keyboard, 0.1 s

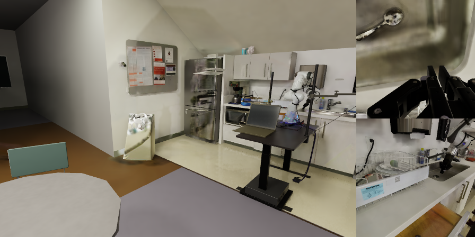R 1960 538 3043, -30 89 33, -82 -6 -58, 12. Camera 587, 0 23 97, 100 0 0

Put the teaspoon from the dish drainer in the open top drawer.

> d6 f3 w2 k2 e4 z3
